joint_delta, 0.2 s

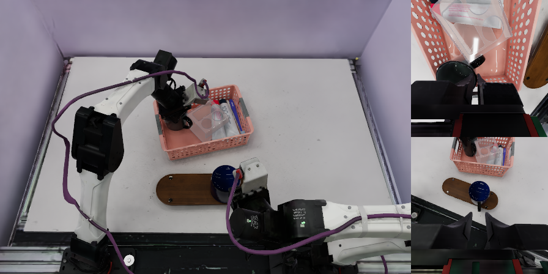R joints 87 60 50 -49 50 51, 121 -82 182, 79 30 -54, 36 -93 0, 35. L joints -21 127 112 -61 24 59, 428 101 84, 5 -45 -89, -99 -12 0, 6. Camera -167 0 952, 52 1 -86, 0 -100 -1

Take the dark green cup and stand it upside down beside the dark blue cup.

R500500500500500500501 L500504506499499498494
